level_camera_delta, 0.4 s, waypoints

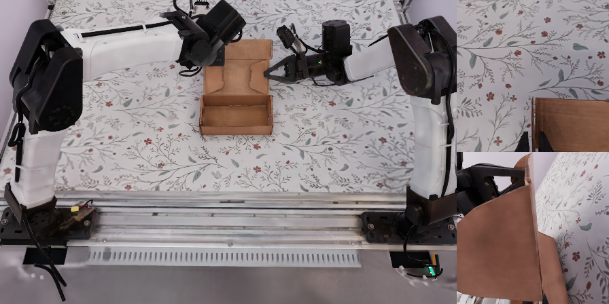R 113 667 556, -98 10 -16, 0 87 50, 6. L -55 624 592, -7 71 70, 100 6 5, 9. Camera 750, 2 90 45, 100 -2 0

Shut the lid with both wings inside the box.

R501500501500500500497 L501500500499500499535
